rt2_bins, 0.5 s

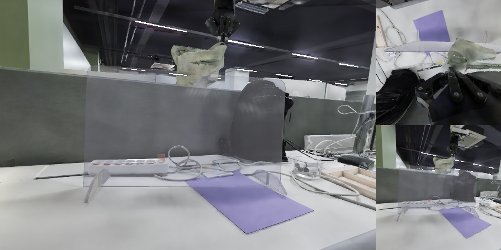R 642 -67 513, -2 1 -100, 26 97 1, 1. Camera 40 309 282, 91 -39 -10, -39 -92 5

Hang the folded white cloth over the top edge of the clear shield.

0 120 130 96 128 127 128 255
